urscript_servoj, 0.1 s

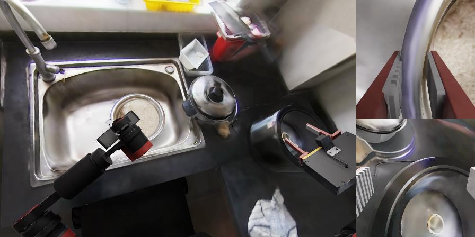R joints 157 -3 -74 -136 112 116 20, 257 -477 217, 77 -2 -64, 31 -86 40, 70. L joints -124 -120 145 -64 0 102 -93, 454 33 -95, 22 5 -97, 54 -84 8, 15. Camera 250 21 613, 28 -32 -91, -25 -93 25
servoj([2.7353, -0.0567, -1.2833, -2.3723, 1.9569, 2.0219, 0.3545]) # right
rq_move(0) # right
servoj([-2.1605, -2.0898, 2.5294, -1.1158, -0.0067, 1.7823, -1.6284]) # left
rq_move(201) # left

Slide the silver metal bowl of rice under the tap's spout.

servoj([-2.1236, -2.0303, 2.5178, -1.2362, 0.0106, 1.8695, -1.6599]) # left
rq_move(227) # left
